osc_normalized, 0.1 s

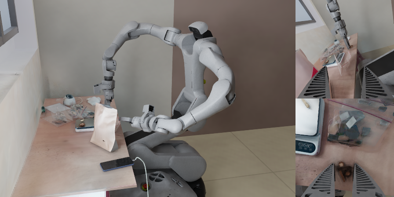R 229 -284 19, 8 0 -100, -6 -100 0, 56. L 196 106 118, 22 -92 -32, -89 -5 -46, 103. Base. Camera 664 1619 834, -34 -88 -34, -93 36 0

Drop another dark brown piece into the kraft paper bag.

[-0.001, 0.000, -0.005, 0.000, 0.000, 0.000, 0.05, 0.000, 0.000, 0.000, 0.000, 0.000, 0.000, -0.73, 0.000, 0.000, 0.000]
